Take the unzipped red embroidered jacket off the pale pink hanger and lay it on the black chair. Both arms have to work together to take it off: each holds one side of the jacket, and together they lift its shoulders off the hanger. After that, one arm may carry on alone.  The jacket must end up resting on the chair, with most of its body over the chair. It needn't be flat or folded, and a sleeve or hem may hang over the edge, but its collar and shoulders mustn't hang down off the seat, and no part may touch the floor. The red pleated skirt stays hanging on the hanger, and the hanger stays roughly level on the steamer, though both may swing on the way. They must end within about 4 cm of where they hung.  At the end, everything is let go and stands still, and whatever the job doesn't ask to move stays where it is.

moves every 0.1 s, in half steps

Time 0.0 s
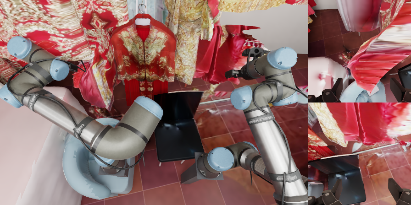C559 R611664388502586550600500496088 L387666400503587549600500494087

R490502503502500500500 L508498500502500500500
R481502509504498500500 L516496501504500498500
R459504518510498501500 L534492504510502497500
R442504525514496503500 L546490505514502497500
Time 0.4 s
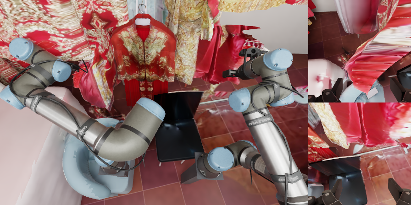C559 R606665390501584553600500497088 L391665400504585553600499493087

R420508531520496503500 L562486506520504497500
R412508537524494503500 L568484506522502495500
R399508542526494504500 L578482509526504494500
R393508544528494504500 L582484509526504494500
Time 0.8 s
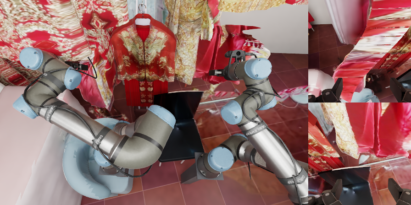C559 R590666397498576565600502501088 L404663402508576565600497490087

R389506545528494504500 L585484511528504494500
R389506545528494506500 L585486511528504494500
R397504544526496506500 L579488513529502492500
R401504542526496506500 L575492513526504494500
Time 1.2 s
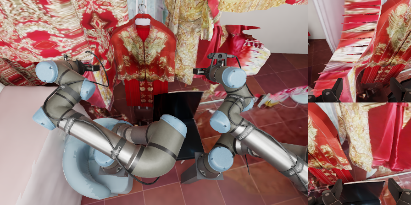C559 R572667405493564576600505505088 L418660403512564576599496487087

R405500542526496506500 L571496518525502491493
R405498542526496506500 L573498524525504491493
R401494544528498506500 L578498537527504490486
R397490546530498508500 L581498545531504490493
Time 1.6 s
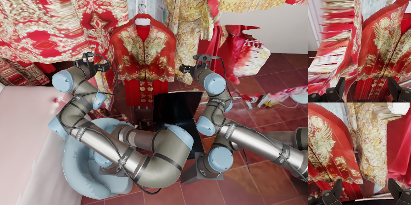C559 R552666414489548587599508508088 L433660409518548586598492484077

R393488550533498510500 L587500555531504486487
R393486552533498510500 L587500559531504486493
R393486550533498510500 L584502563531506484487
R397486548531498510500 L582504565531504486493
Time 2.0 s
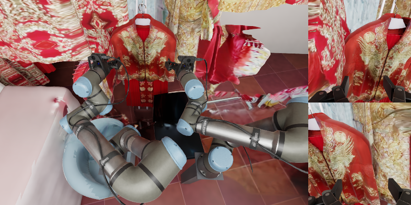C559 R532664423485527595598513512088 L448659420523528593597488479063

R403484544529498510500 L576504563529504484486
R411484543527498510500 L572504561527504486493
R424486535524500507500 L559504552523504487486
R434488530522500507500 L551504547519502491493
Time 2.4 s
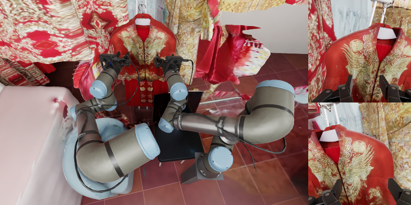C559 R517661430483510598598516515088 L461660431527509596595484475049

R455490521516500505500 L534500534512502493486
R469494516510498503500 L525500524510500495493
R486496507 L511500511504500498494
R494498504 L506500504
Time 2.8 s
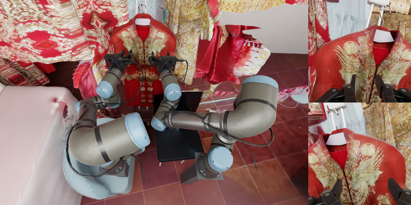C559 R511660433482504598597517517088 L465660434527503596595483473039

hold
hold
hold
R497500512504504502500 L503498510502500498500
R495500522506508502500 L507498522504500496500
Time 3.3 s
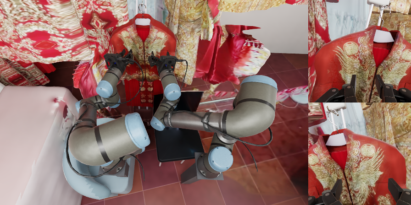C559 R511660434484503599597517516088 L465660435528503596595483473039

R491500546512516505500 L513500543508498494500
R488500559514520505500 L519500557510496493500
R486502573516522505500 L522500567510496493500
R485502575516522505500 L522500569511496491500
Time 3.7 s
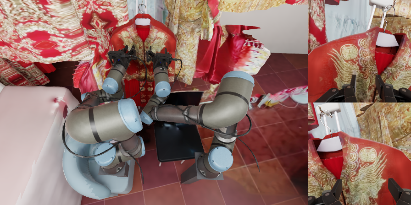C559 R508660445496494600598520505088 L468659446525496597595480474039

R488502567514518505500 L520500563508498493500
R490502560510514503500 L519502555506498494500
R497502544504506500500 L511500543
R500502536 L508502535
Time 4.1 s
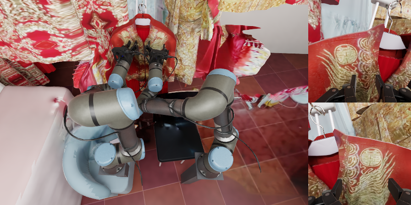C559 R507660455504488599598521499088 L471659455524491597594479475039

R502500528 L506500528
R500498526 L506500526
R501498524 L507500522
R499498520 L505500520
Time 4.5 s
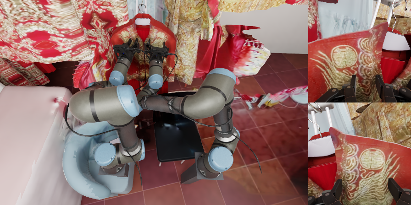C559 R507659460503488599598521499088 L472659460524491597594478475039

R499500516 L503500514
R499500510 L501500510
R500500506 L502502504
L502502502
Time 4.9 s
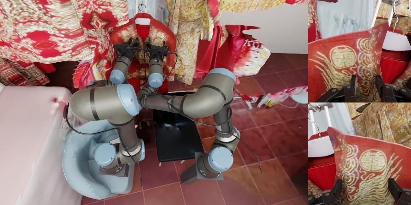C559 R507659461503488599598521499088 L472659461524491597594478475039

hold
hold
hold
R500502500500500500460 L500500502500500500460
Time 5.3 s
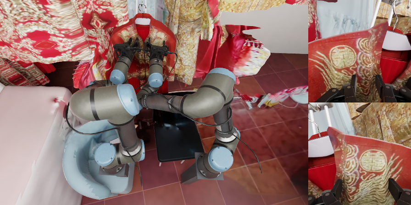C559 R507659462503488599598521499088 L473659461524491597594478475039

R500502500500500500460 L500500502500500500460
R500500500500500500460 L500500500500500500461
R500500500500500500460 L500500500500500500478
R500500500500500500460 L500500500500500500492
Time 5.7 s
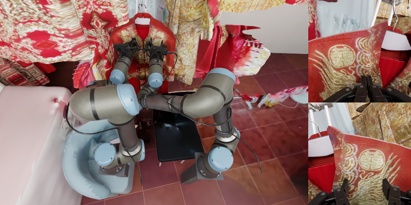C559 R507659462503488599598521499063 L473659462524491597594478475005

R500500500500500502460 L500500500500500500495
R500500500500500502460 L500500500500500500495
L500500500500500500495
hold
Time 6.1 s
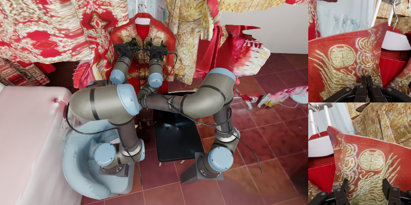C559 R507659462503488599598522499063 L473659462524491597594478475005

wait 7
R502496494500494500490 L498496494500504500495
R505494488500490500490 L495494488498506502495
R511488477498480498490 L487488475496514502495
R516484471496474498490 L482484467496518504495
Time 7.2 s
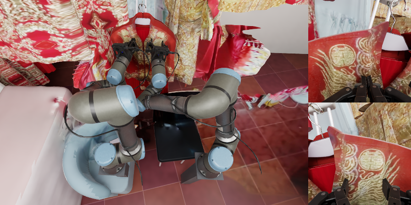C559 R507659460498488599598521505063 L472658460528493596593479471004

R520482467496470498490 L476484462496522504495
R520484467496470500490 L476486464494522504495
R524488469496470498490 L474490468494520504495
R526492472496470498490 L472492470494520506495
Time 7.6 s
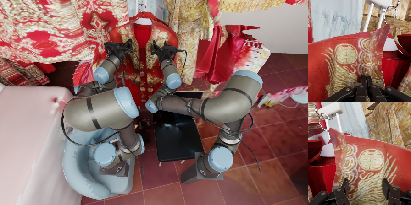C559 R511656453475492597594520526063 L468655452544498590588480457004

R530494476496470496490 L470498472496520508495
R530496476496470498490 L468498472496522508495
R534500476496470498490 L470500472496520508495
R536502476498470498490 L470502472495520510495
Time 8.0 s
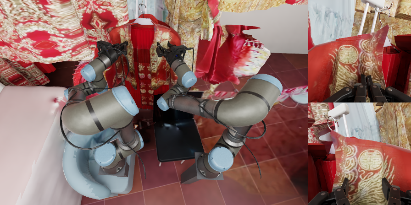C559 R516656448457495590588519544063 L463656447556503583582482446005

R539514478500470498490 L470512470497518510494
R543522479500468500490 L468522470497518510494
R539524482500474502490 L472524474498514508494
R533524488500480500490 L477518481498512506493
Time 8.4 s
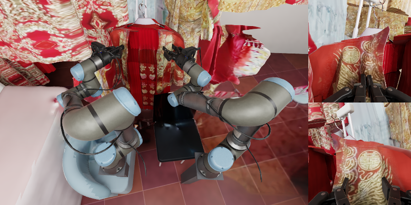C559 R522659445441495580578519559063 L458659442564508576576486437006

R516514495500490500490 L489510489500506502493
R510508499 L494504496
hold
hold
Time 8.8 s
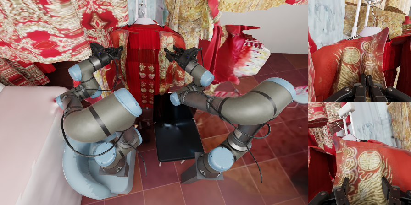C559 R524660444438495578576519562063 L457660441566508575575486436006

hold
hold
hold
hold
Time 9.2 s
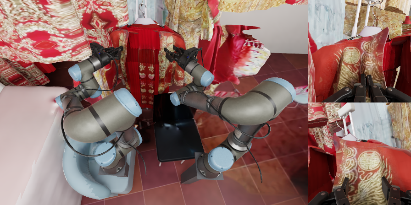C559 R524660444438495578576519562063 L457660441566508575575486436006

hold
hold
hold
hold
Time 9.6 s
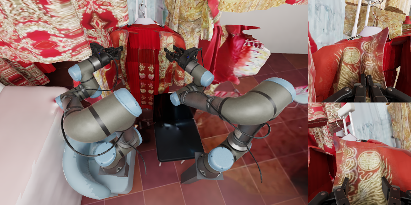C559 R524660444438495578576519562063 L457660441565508575575486436006

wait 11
R500500504504502500490 L500500504504500500493
R500500506508502500490 L502500508508500500493
R501500512516500499490 L501500514514500501493
R501498516520500499490 L503498516518500499493
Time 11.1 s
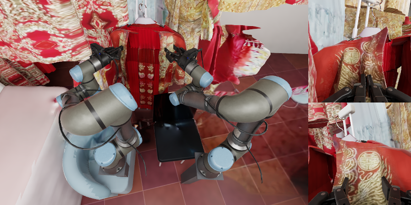C559 R525661446439490578577515562063 L456660443565504576576490435006

R501498516518498499490 L503500514518500499493
R499500512514500499490 L503502512514500499493
R502508504508498498490 L502510506506500500493
R502518500 L502518504
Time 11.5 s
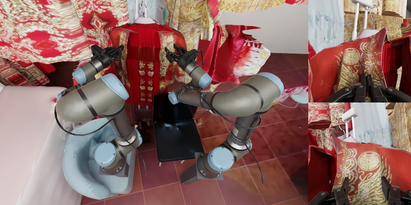C559 R525661448439484577577510563063 L457661445565498576576495435006

R506530498 L504532500
R510540501 L504542500
R510538501 L504540500
R506530500 L504530500
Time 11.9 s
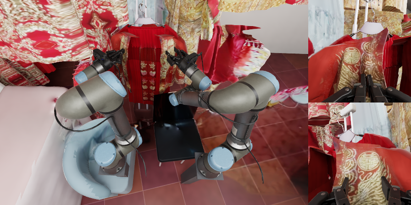C559 R527668448438484577577510563063 L457668445565498576576495435006

R502516500 L504514500
R500506500 L502506500
hold
hold
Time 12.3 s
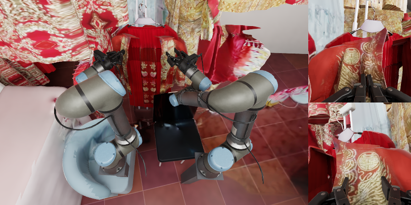C559 R527669448438484577577510563063 L457669445565498576576494435006

hold
hold
hold
hold
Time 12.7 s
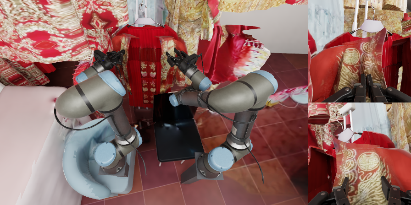C559 R527669448438484577577510563063 L457669445565498576576494435006

hold
hold
hold
hold
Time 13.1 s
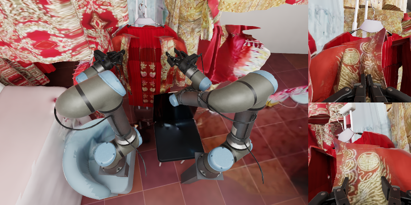C559 R527669448438484577577510564063 L457669445565498576576494435006

hold
hold
hold
hold
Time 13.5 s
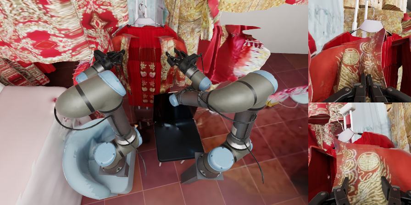C559 R527669448438484577577510564063 L457669445565498576576494435006

hold
hold
hold
hold
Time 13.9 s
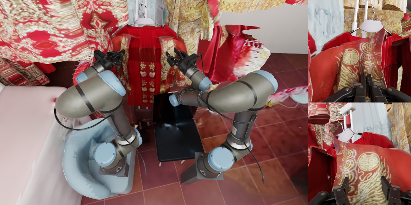C559 R527669448438484577577510564063 L457669445565498576576494435006

hold
hold
hold
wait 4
R502504498498500496490 L502508500
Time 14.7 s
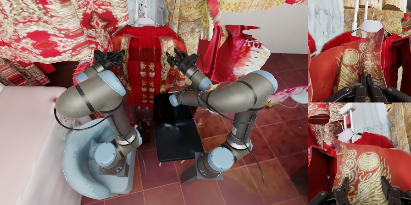C559 R527669448438484577577510564063 L457669445565498576576494435006

R502510496496500492490 L502514498
R506520492491500483490 L502532498496500504494
R510528493489500477490 L502544496494500504494
R515532491488500471490 L502556494492498506494
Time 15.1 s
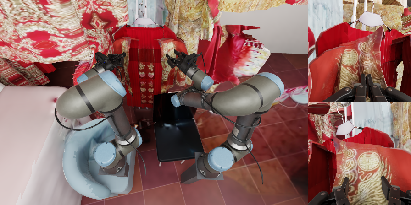C559 R527672447437493577577506563063 L458674444565501576576495435006

R515536491488500469490 L504560494492498506494
R515536489486500471490 L502558496492498506494
R513534489488500473490 L504552496492500506494
R510524493489500479490 L502540496494498504494
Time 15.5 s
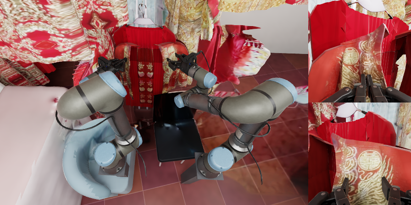C559 R529679445437513577577496564063 L459685443564507576577493436006

R510518495493500484490 L502530496
R506508498496500492490 L500514498
R504504498 L500508500
hold
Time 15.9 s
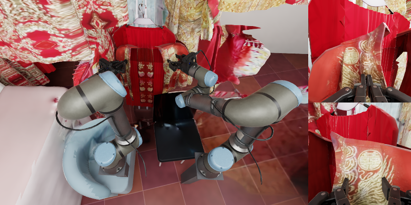C559 R530681444438518576576493564063 L459688443564508577577494436006

hold
hold
hold
hold
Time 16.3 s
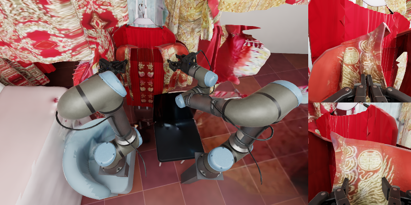C559 R530681444438518576576493564063 L459688443564508577577493436006

hold
R504500498500502492490 L504518498496498496494
R504502494501504482490 L510536497493496492494
R509504491502506464490 L516558493487494485494
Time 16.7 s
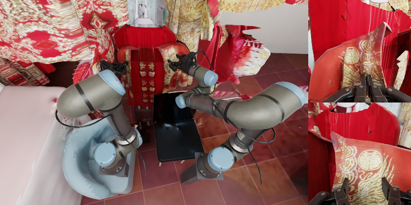C559 R531681444441523577577487563063 L460692442563509577578489438006

R509506487501506452490 L521568491487492483494
R511506487499506448490 L523564491487492481538
R511506487497508450490 L522554493489492481538
R509504491495508454490 L519528487491494477538
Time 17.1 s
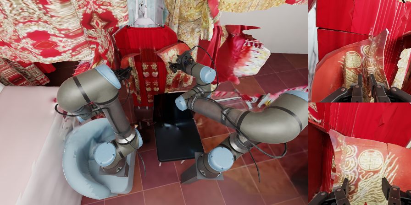C559 R533683441455540580572463559063 L464703441560507580579475444023

R508502493491508455490 L517512479492492473526
R508502496487508457490 L512498467492490469513
R508502496485508457490 L511498459490490467500
R506500496486508461490 L510496461490490465500
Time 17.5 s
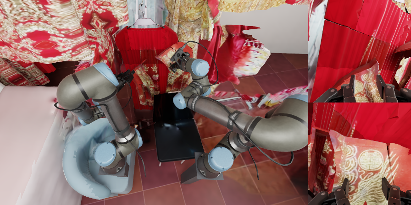C559 R535684441473557577563449559063 L466703435556500583575457450043

R506502496486508463490 L512496467492492465500
R504500498490508473490 L523494477494494466500
R502500498491506481490 L535492482494498466500
R500500498496502492490 L555486485494504462500
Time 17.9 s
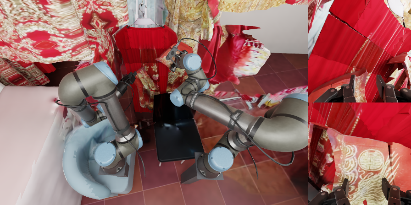C559 R537684440486565575557444560063 L470702431552493585567442454043

L565482486497508458500
L581480487499512456500
L587478489499512454500
L593476490501514454500
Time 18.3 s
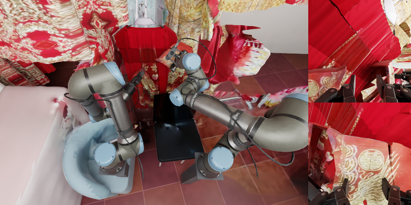C559 R537684440487566574556443560063 L484698428553480582546425452043

L593474490501516454500
L591476490503516458500
L589476489502516460500
L577480493502514466500
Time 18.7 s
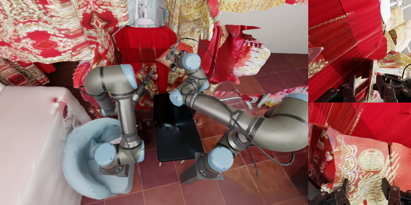C559 R536684440487566574556443560063 L502693426553462576515416448043

L568482494502514470500
L548488495501510480505
L534492496501506486505
L514496499
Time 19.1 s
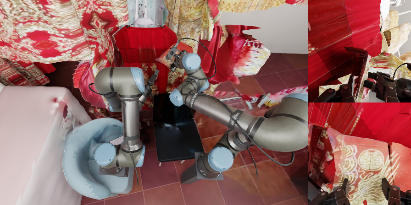C559 R536684440487566574556443560063 L510691425552455573502416446047

L506500500
hold
hold
hold
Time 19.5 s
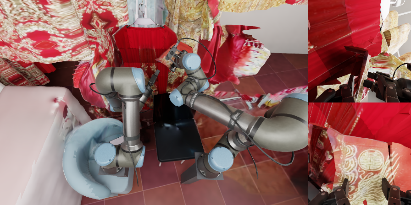C559 R536684440487566574556443561063 L511691425552455573501416447048

hold
hold
hold
hold
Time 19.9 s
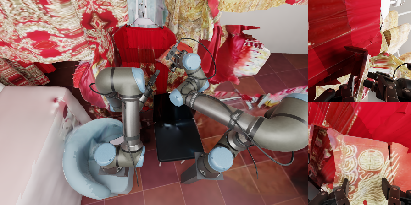C559 R536684440487566574556443561063 L511691425552455573501416446048

hold
hold
hold
hold
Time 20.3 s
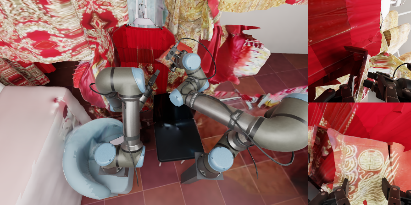C559 R536684440487566574556443561063 L511691425552455573501416446048

hold
hold
hold
hold
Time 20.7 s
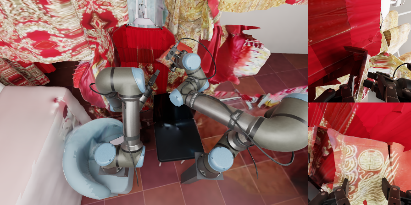C559 R536684440487566574556443561063 L511691425552455573501416446048

hold
hold
hold
hold
